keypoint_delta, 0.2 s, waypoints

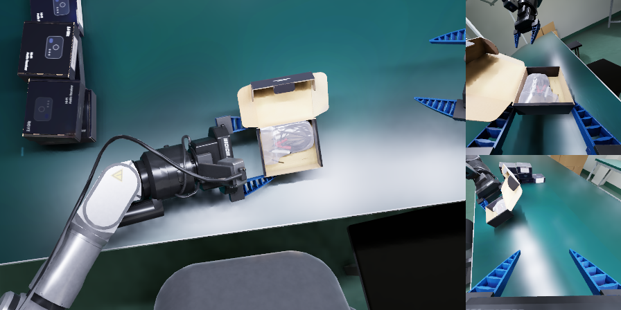R 338 890 337, -71 64 29, 28 -12 95, 100. L 64 973 218, 93 23 28, 17 40 -90, 91. Camera 1037, 0 98 21, 100 0 0

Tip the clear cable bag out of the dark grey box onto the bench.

R500500500499501496502500504 L526489523494509501518471469
